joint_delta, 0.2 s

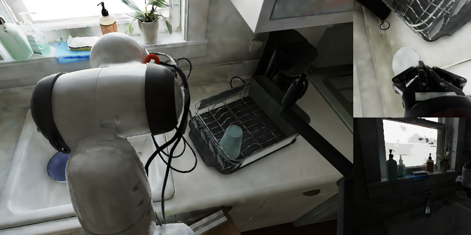R joints -10 18 -13 -125 -60 150 -16, 539 -294 83, 10 -57 -81, -70 54 -47, 3. Camera -81 -51 835, 57 -25 -78, -40 -92 0

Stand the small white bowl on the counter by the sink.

R487549502541518506481497
